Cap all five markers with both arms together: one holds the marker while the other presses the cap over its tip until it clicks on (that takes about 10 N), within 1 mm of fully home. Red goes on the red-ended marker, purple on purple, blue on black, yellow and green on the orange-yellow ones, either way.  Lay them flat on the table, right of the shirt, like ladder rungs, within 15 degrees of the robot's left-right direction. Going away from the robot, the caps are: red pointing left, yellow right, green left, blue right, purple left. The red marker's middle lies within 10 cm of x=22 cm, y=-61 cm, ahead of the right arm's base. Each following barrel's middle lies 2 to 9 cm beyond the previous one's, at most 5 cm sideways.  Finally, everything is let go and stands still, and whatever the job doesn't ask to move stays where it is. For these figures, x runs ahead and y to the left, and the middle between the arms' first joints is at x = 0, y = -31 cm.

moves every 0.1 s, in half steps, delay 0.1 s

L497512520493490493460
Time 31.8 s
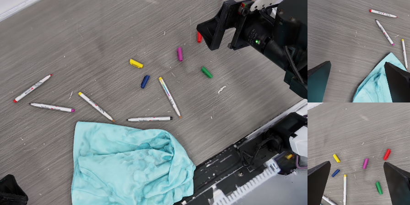C578 R531634323447543573584534542088 L417632233449555566568478570089

L493526538487480487460
L488538556479470480460
L477530563479458480484
L468514563484450480489
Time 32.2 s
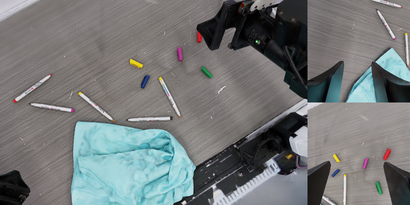C578 R531634323447543573584534542088 L418642241454570555563482576038

L465508563488446481500
L469508561491444480500
L472514560490444478500
L477520559490446475500
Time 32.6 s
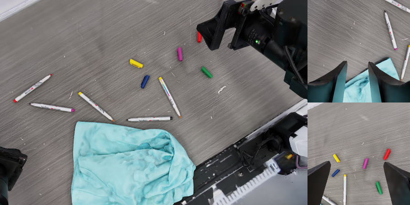C578 R531634323447543573584534542088 L414648253453581536542485589036

L480522558490448475500
R501522510489502491460 L481524557491450473500
R502542520478504482460 L484524556492450471500
R501562529468506473461 L487526555493450470500
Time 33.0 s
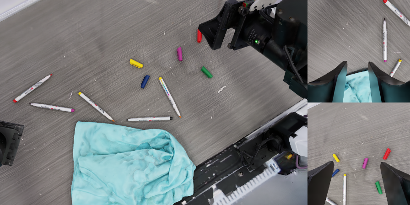C578 R531637323448547571585533540050 L411655264459589521520487597036

R501558536465506469488 L493528557493452465500
R505554541465508469493 L494530555496452462500
R512546541467512470500 L493530552497452460500
R515544545466514472500 L493530550498450461500
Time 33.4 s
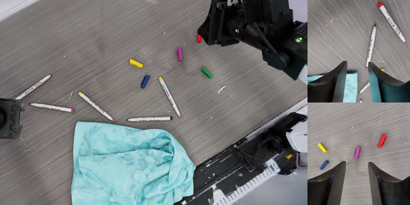C578 R528649328457568559590528533038 L410661275469594512501488599036

R516550543462514469500 L494530551499452460500
R518556539459516472500 L496530552502452459500
R518556535459518472500 L498530553502452459500
R519556533457518475500 L496530552505452458500
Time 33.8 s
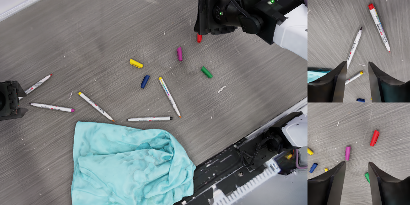C578 R528659334470584545595520524038 L407668285484598508478488597036

R519552531458520476500 L499528551505454458500
R520532522468516483500 L501516532503464469500
R519528514472516485500 L500510526504466472500
R517520511473514486500 L501506522504470474500
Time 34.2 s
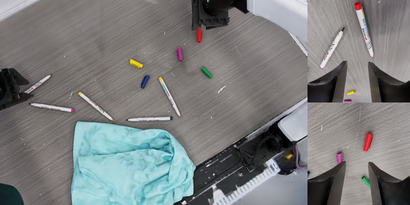C578 R528669339484595527598513514038 L406676294499600510457491590036

R514518516474514489500 L495504527506470475500
R514520516476512490500 L493506522504474479500
R517518506478512491500 L495506516502478482500
R514510504481510493500 L495502511501482484500
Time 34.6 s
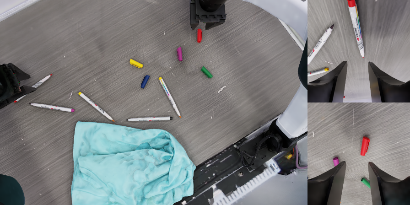C578 R529674343490598517599509509038 L406678298506599514447492585036

R511506505483510494500 L495498511502484485500
R510506506484510495500 L494498510503484488500
R510506506484510495500 L494500506501484487500
R510508506482510496500 L492500509503484488500
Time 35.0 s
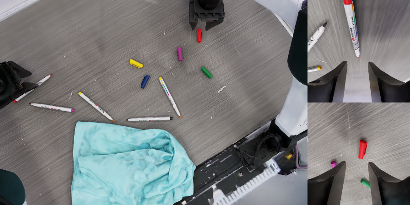C578 R529676344493599512600506505038 L406679301510598515443493582036

R510502504486508496500 L491498506502486489500
R509498501489508498500 L491496504501488491500
R510494495491506499500 L489492503501492494500
R509490496494506499500 L487488501502494497500
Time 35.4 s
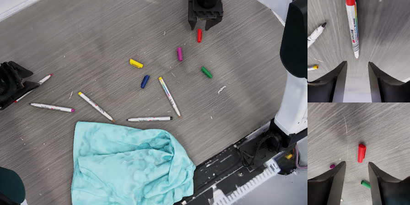C578 R529678345495600508600505503038 L407681301513598516440495579036

R508490498496504500500 L489488498501494498500
R507490500496504500500 L490490496499494497500
R506492501 L490490496
R504494500 L494492499
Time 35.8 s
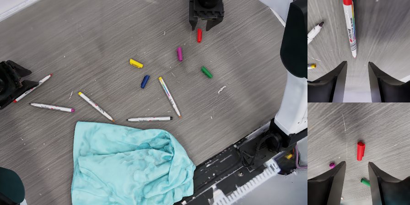C578 R530677345495600507600505502038 L405680302513598518438494578036

L500500496
R500502496 L507506493
L509506494
L505504496
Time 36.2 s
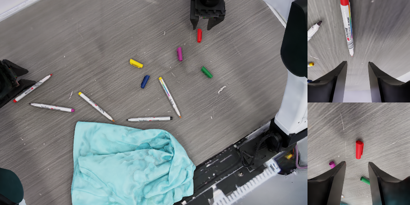C578 R530677345495600505600505501038 L404679302513598518437494577036

L504502498
hold
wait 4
R500516504497504498500 L498514492498500499500
R497530508493506496500 L493526484495498497500
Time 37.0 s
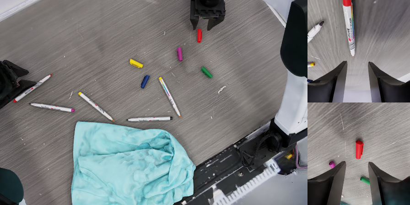C578 R530677345495600505600505501038 L405679301513598517437495577036

R499528506493506496500 L492526486
R502530501492506495500 L490526489497498498500
R505522496493504496500 L488528493
R505520496493502496500 L489534491497498498500
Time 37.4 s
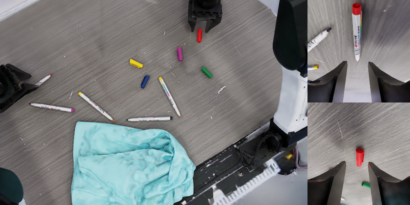C578 R530682345497600501600503498038 L405683299515598513436499577036

R505518496493502496500 L490532494
R506516494495502497500 L489528498498498499500
R506514494495502497500 L489526498498500499500
R506514494495502497500 L490526496497500498500
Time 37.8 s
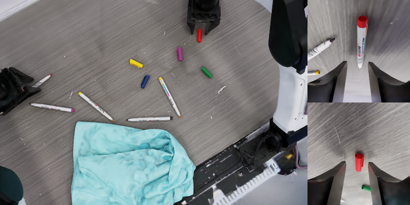C578 R530685345499600499600501498038 L405686298516598511436502577036

R507518493493502496500 L490526496
R507518493493500496500 L488518500
R506512494 L486506503
R506502499 L488506504
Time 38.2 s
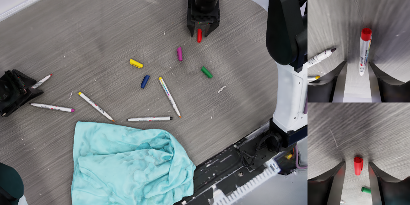C578 R530688344500600496600500498038 L406689297518598509436504577036

R506500499 L489506503
R506500499 L487506501
R506500499 L489506503
R506500499 L487504501
L490506501
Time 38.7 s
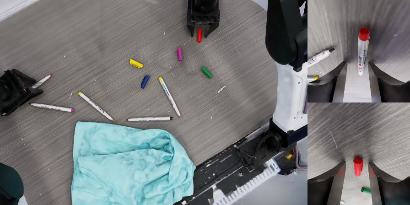C578 R530688344500600496600500498038 L405689298517598510436503577036

L493504500
L496504500
L498504499
L499504497
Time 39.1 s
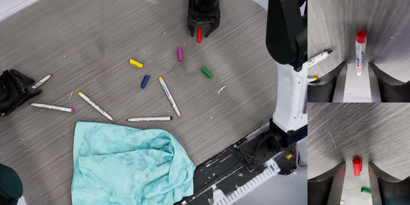C578 R530688344500600496600500497038 L404689298517598511436503577036

L499504497
L499504497
L499504497
L499504497
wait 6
R498500499500500500462 L501504498497498501464
R498500499500500500462 L501502498497500501464
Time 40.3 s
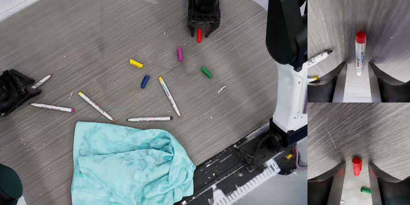C578 R531688344500600496600500497026 L404690298517598512436502577024

R500500500500500500475 L502502497496500500477
R500500500500500500488 L503502495496500500492
R500500500500500500488 L503502495496500500492
R500500500500500500488 L503500495496500500492
R499500502 L501480498499500502492
R499500502 L499460502504500505492
R497500501 L499432506510500506492
L496404510515502510492
L509396508516518512492
L524388508518534513492
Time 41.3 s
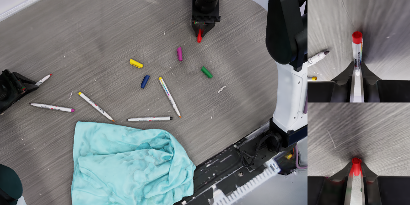C578 R531688344500600495600500497013 L404689299517598513436501577009

L537392504516548512492
L547402504516556512492
L553408505516562512492
L557416503514564511492
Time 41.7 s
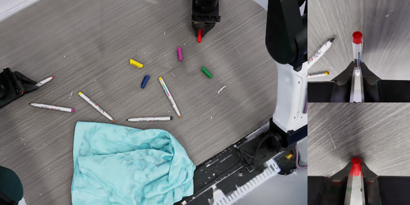C578 R531688344500600495600500497013 L409685298518598510454499589009

L553414502514564511492
L548416502516564512492
L549424497514564511492
L551432494513564510492
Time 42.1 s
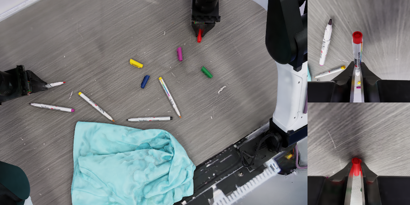C578 R531688344500600495600500497013 L416682297518598507482496598009

L550430496514564508492
L548428499514564508492
L546432498514562508492
L546438494511562509492
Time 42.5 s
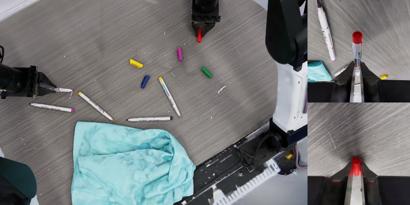C578 R530688344500600495600500497013 L423678297518598504510494599009

L550450489507562507492
L547450489507564507492
L545450493509564508492
L542456489507564507492
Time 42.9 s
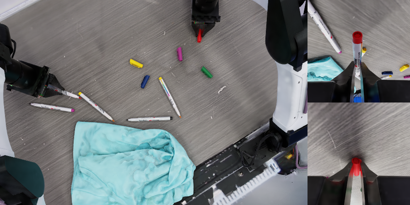C578 R530688344500600495600500497013 L430675296517599501538493592009

L543464484505562508492
L543464484505562508492
L541464488507562507492
L541462488507564507492
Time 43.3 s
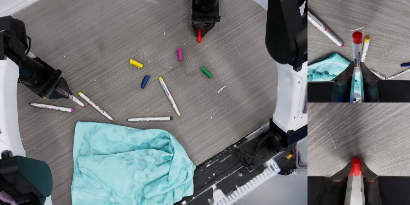C578 R530688344500600495600500497013 L436675294515599496560494580009

L540460489507564507492
L539458487507562507492
L529458492508546505492
L526456493508542505492
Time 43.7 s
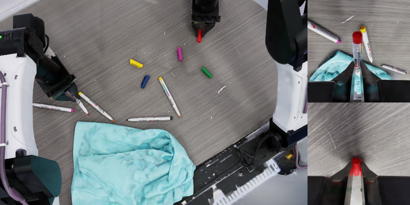C578 R530688344500600495600500497013 L443675292511599492580496560009

L521456492510540504492
L522454490508538505492
L517454492508530503492
L519448496510528504492
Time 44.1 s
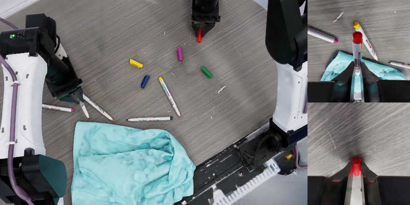C578 R530688344500600495600500497013 L446676290509599490589497546009

L522444495511530502492
L523444493510532504492
L525444494511532502492
L520444494511524502492
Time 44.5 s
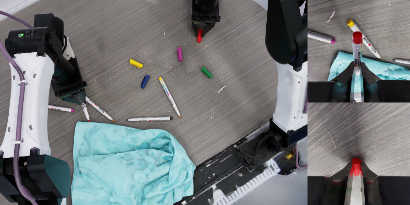C578 R530688344500600495600500497013 L448676290507599489594497534009

L515444495511516502492
L508442498511510502492
L508438503513506501492
L507438504513506501492
